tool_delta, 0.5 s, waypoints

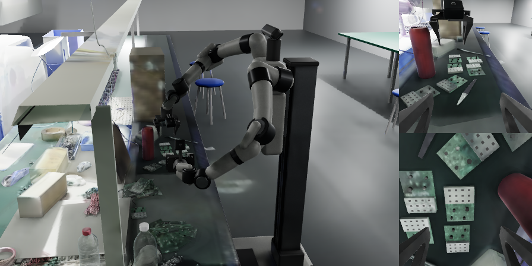R -159 716 1941, -3 100 0, -96 -3 -27, 74. L -86 715 1675, -10 -1 100, 100 0 10, 72. Camera 828, 0 34 94, 100 0 0

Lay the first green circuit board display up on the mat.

R500498501502502500501 L500500500500500500501
